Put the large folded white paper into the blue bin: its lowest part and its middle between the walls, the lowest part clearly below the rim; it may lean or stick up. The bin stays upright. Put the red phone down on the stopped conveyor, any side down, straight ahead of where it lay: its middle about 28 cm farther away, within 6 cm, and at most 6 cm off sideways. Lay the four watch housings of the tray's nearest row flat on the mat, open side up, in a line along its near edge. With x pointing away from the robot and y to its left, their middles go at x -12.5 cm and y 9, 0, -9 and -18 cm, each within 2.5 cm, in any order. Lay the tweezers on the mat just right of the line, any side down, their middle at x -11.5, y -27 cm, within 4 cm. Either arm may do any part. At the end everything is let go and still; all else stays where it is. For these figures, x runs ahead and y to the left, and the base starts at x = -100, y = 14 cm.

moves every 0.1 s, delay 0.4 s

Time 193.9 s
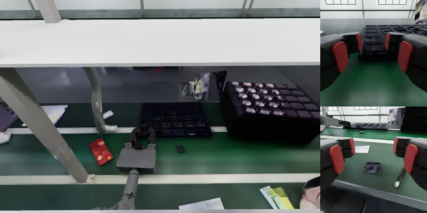C543 R581684275475523594597501525106e640626221 L472693399506521597600504493064e413637261 E500543

L500504500
L500502500
hold
hold
hold
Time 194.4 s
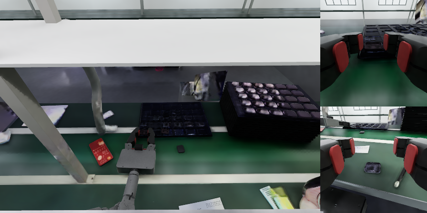C543 R581684275475523594597501525106e640626221 L472694400506521598600504493066e414636262 E500543

L500500500500500500506
hold
hold
L501501500500500500505
L500503500
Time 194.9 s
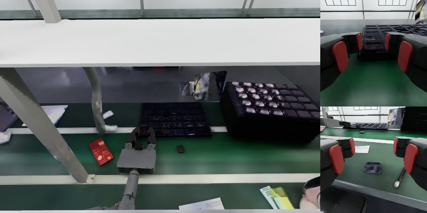C543 R581684275475523594597501525106e640626221 L472694400506520598600504493067e414636263 E500543

hold
hold
hold
hold
hold
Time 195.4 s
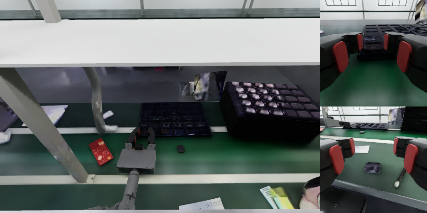C543 R581684275475523594597501525106e640626221 L472694400506520598600504493066e415636263 E500543

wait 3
L500500500500500500460
L500501500500500500460
L500501502500500500465
L500500504500500500487
L500500504500500500492
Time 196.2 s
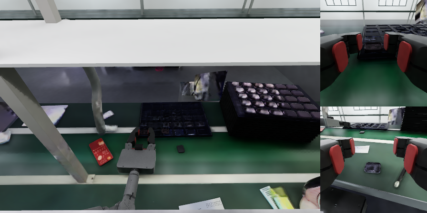C543 R581684275475523594597501525106e640626220 L473694400507520598600505492047e415636263 E500543

L501499505500500500492
L500499505500500499492
L500499505
L500498503
L499496501
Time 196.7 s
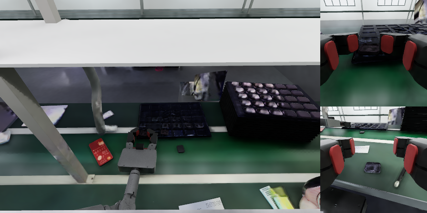C543 R581684275475523594597501525106e640626221 L473694401507520598600505492020e416635264 E500543

L499491500
L499488500
L500479499
L500470497
L500482498
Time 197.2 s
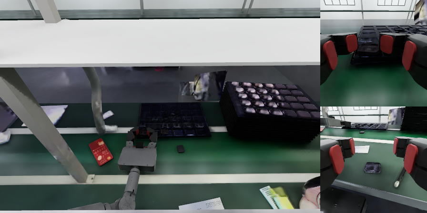C543 R581684275475523594597501525106e640626221 L473693403507521598600504492018e415635264 E500543

L500497499
hold
hold
hold
hold
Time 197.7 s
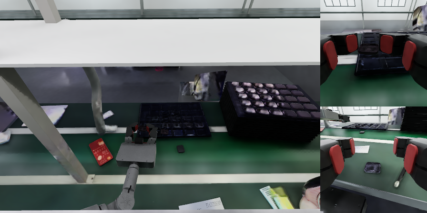C543 R581684275475523594597501525106e640626221 L473684402507521598600504492018e411638259 E500543

L502499497500501501494e498501498
L509501487501505501494e490504490
L518504472503510501494e480508481
L529505454504515501494e471509472
L538508435503519501494e463509464
L545510414502523502494e457506458
L549511394501526502494e453501454
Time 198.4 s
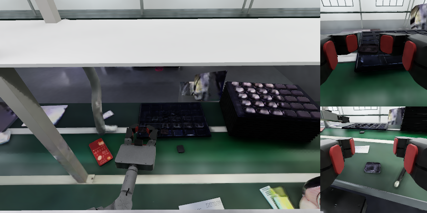C543 R581684275475523594597501525106e640626221 L476685396513519597599505485018e405639254 E500543

L548512379500527503494e451495454
L544511367498528503494e451489456
L538506362497527502494e453484459
L530502365496526502494e458481465
L521498376496523502494e463480471
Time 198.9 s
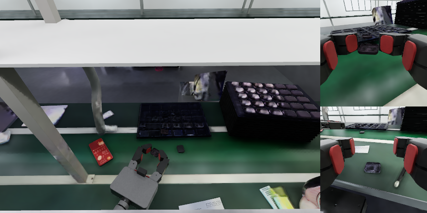C543 R581684275475523594597501525106e640626221 L500689349552517584584509446018e385641234 E500543

L514496395497519502494e471482478
L506495422497513501494e478485485
L502497453498508500494e487491492
L501497482499503500494e495496497
L500499497
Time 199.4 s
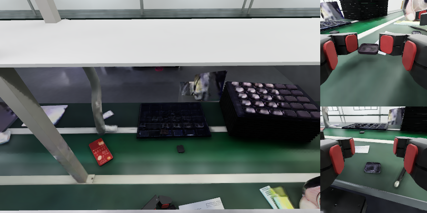C543 R581684275475523594597501525106e640626221 L514690287581523554554506416018e365634218 E500543

hold
hold
hold
L499503501
L497506502
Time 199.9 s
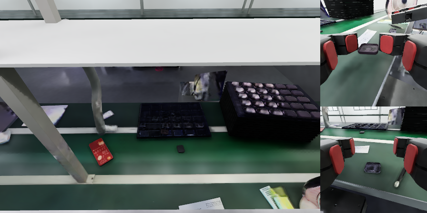C543 R581684275475523594597501525106e640626221 L515688271585525546546505411018e360630214 E500543

L497505503
L497505503
L498504501e499502510
L498504501e499502509
L498504502
L498504502
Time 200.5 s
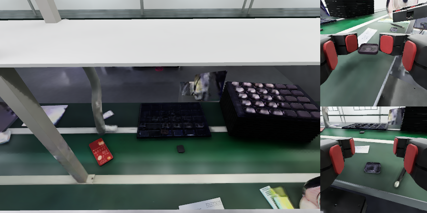C543 R581684275475523594597501525106e640626221 L514690272585525546546504411018e360631216 E500543

L499503501
L499503501
L499504501
L498503501
hold
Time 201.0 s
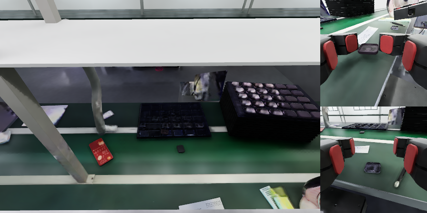C543 R581684275475523594597501525106e640626221 L513693272585525546546504411018e359631219 E500543

L500502500
L500504500
L500504500
L500503501
L500503501
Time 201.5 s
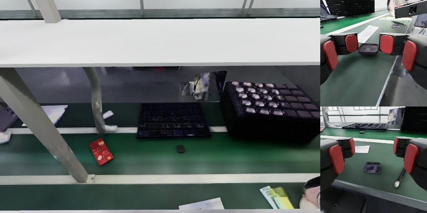C543 R581684275475523594597501525106e640626221 L512694272585525546546504411018e359632220 E500543

L500502500
hold
hold
hold
hold
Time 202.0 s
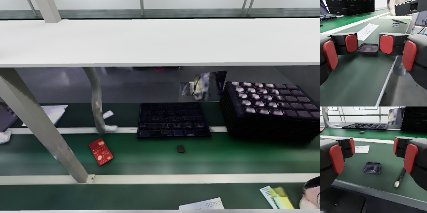C543 R581684275475523594597501525106e640626221 L512696273585525546546504411018e360632221 E500543

L499499500500500500540
L499499500500500500540
L499499499500500500540
L499498500500500500540
L499497500500500500540
L498496499500500500527
L499488499500500500533
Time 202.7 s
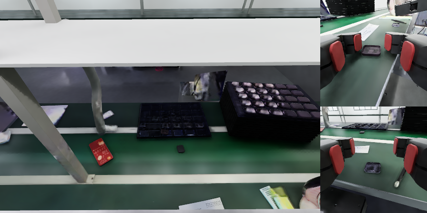C543 R581684275475523594597501525106e640626221 L513695273586524546546505411033e360632220 E500543

L500483500500500500510
L500479499
L499476499
L499486500
L500496500
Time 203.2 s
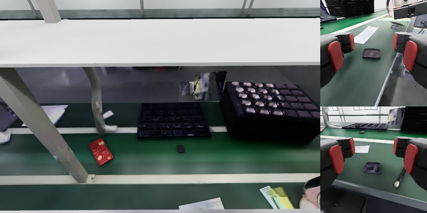C543 R581684275475523594597501525106e640626221 L512690272586524546546504411106e358631219 E500543

hold
hold
hold
R499501504e499501503
R496504518500503502500e494507512
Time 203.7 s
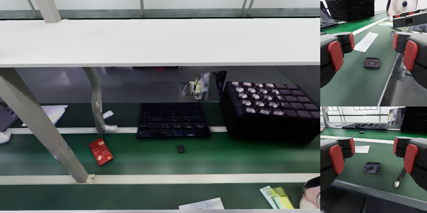C543 R581684275475523594597501525106e639626221 L512684272586524546546504411106e356628216 E500543

R491507535501506503500e485513523
R485507551501507504500e477518535
R479507561501507505500e473518546
R472505568501506505500e466515555
R468502569500505504500e463509562
R465497568500503502500e460502566
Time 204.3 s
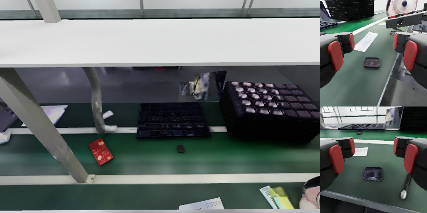C543 R577687287481522596598504519106e634630231 L512684272586524546546504411106e356628216 E500543

R461491566e459493568
R463486561501499499500e461485565
R466483552500497497500e464478560
R472480545501497495500e468475551
R479481536502497495500e472476539
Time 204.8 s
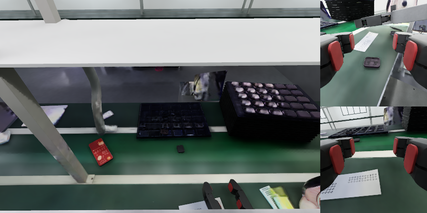C543 R559687323486521597599510512106e616633261 L512684272586524546546504411106e356628216 E500543

R486486524502497496500e479481527
R493492514502498497500e487488515
R497496507e495495505
hold
hold
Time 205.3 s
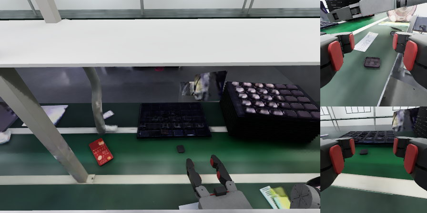C543 R547679343483521596599504517106e601624284 L512684272586524546546504411106e356628216 E500543

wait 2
R497504501499500499500e496499501
R487515505499498499500e484496504
R477527512499496498500e471492507
R475532521499495498500e462487509
R478527533500497499500e458484508
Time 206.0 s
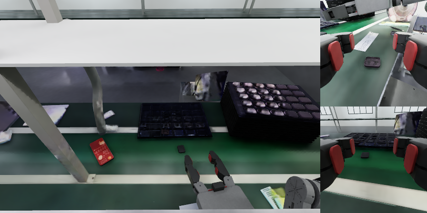C543 R545678345482520596598501518106e596621288 L512684272586524546546504411106e356628216 E500543

R482517541502500500500e457482505
R488505544503502501500e461483502
R490496539503502503500e469485501
R494495525502501502500e481491500
R497497510e493496499
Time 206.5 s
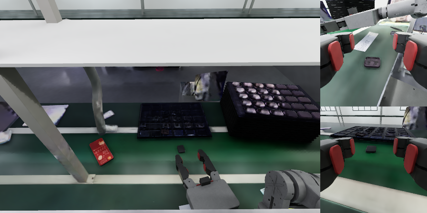C543 R535691356478521595597499523106e581616291 L512684272586524546546504411106e356628216 E500543

R499499502
hold
hold
hold
R499502500
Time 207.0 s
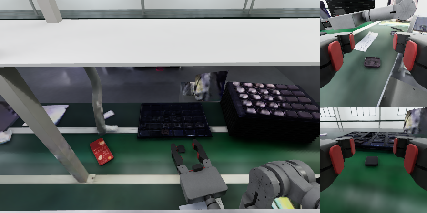C543 R531690370479516596598501521106e569611291 L512684272586524546546504411106e356628216 E500543

R499504501500501500500
R499504501e512508498
R499504501e516509499
R500504501500501501500
R500504501
R499504501
R499503502500501500500e510506497
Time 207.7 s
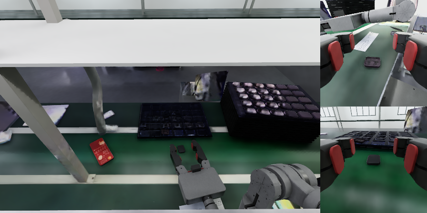C543 R529691370479517596598501521106e571612290 L512684272586524546546504411106e356628216 E500543

R499503502e511508497
R500504501
R499505501500501500500
R499504501
R499504501500501500500
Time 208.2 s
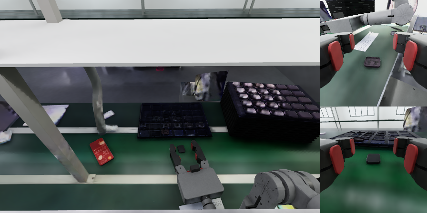C543 R529693371481516597598502519106e574615289 L512684272586524546546504411106e356628216 E500543

R499503502e507506496
R498504501499501500500e508506496
R498503501
R499504501
R500504501500501500500
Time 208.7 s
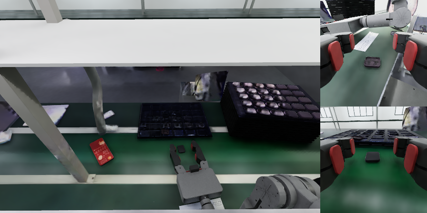C543 R528695372482516597598502518106e575617287 L512684272586524546546504411106e356628216 E500543

R499504501
R500503502
R499503501e505506494
R500503500e506507493
R500503500
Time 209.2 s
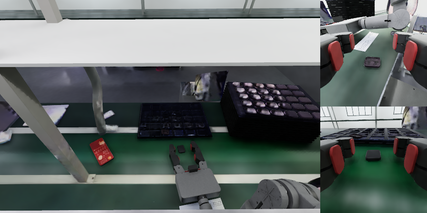C543 R529697373485517597599502515106e576619285 L512684272586524546546504411106e356628216 E500543

R501503500
R500503500
R500503500
R500503500e504506494
R500502500e504506493
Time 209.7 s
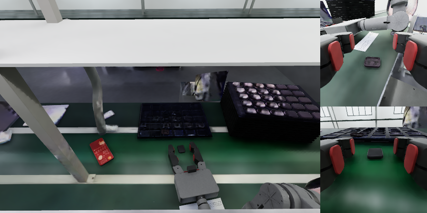C543 R528698373484517597599502516106e577621283 L512684272586524546546504411106e356628216 E500543

R500503499
R500500500
R500500500
hold
hold
